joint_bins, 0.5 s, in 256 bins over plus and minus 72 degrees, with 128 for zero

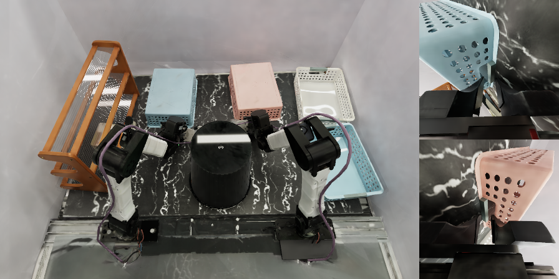R joints 21 114 49 28 12 -78, 459 -199 21, 80 9 -59, 59 2 81, 26. L joints -26 112 46 26 -20 74, 436 203 21, 81 2 -59, -59 0 -81, 26. Camera -180 4 940, 51 2 -86, -1 -100 -2

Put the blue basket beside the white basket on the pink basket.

130 116 117 127 130 130 75 127 124 123 128 127 127 75
